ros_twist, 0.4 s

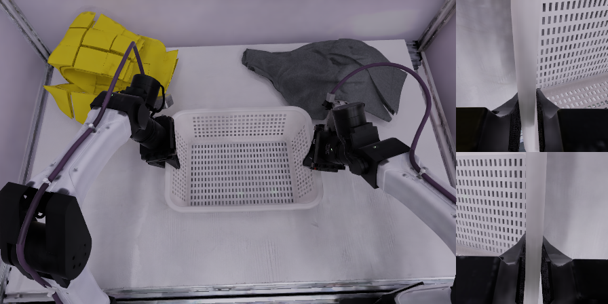R 342 -162 90, 48 29 -83, 1 -95 -32, 13. L 343 163 99, 9 -29 -95, 2 -96 29, 12. Camera 35 32 856, 40 0 -92, -3 -100 -1

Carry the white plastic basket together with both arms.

right_twist: {linear: {x: -0.002, y: 0.002, z: -0.034}, angular: {x: -0.02, y: 0.00, z: 0.01}}
right_gripper: {position: 0.000}
left_twist: {linear: {x: 0.000, y: 0.002, z: -0.035}, angular: {x: -0.01, y: -0.01, z: 0.00}}
left_gripper: {position: 0.000}
